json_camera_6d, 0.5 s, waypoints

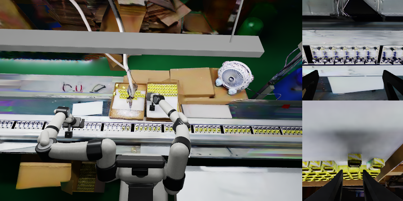R 20 -36 1449, 4 -11 99, -99 -10 3, 28. L -521 182 1223, -3 48 88, -100 -3 -2, 89. Camera 1288, 2 -48 -88
{"right": {"position": [0.020, -0.036, 1.449], "rotation": [-0.092, 0.989, 0.115, -0.995, -0.096, 0.028], "gripper": 0.028}, "left": {"position": [-0.521, 0.182, 1.223], "rotation": [-0.017, 0.878, -0.479, -0.999, -0.030, -0.019], "gripper": 0.089}}

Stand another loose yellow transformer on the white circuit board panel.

{"right": {"position": [0.017, -0.032, 1.458], "rotation": [-0.107, 0.986, 0.125, -0.993, -0.112, 0.035], "gripper": 0.036}, "left": {"position": [-0.522, 0.181, 1.223], "rotation": [-0.019, 0.878, -0.477, -0.999, -0.032, -0.020], "gripper": 0.089}}
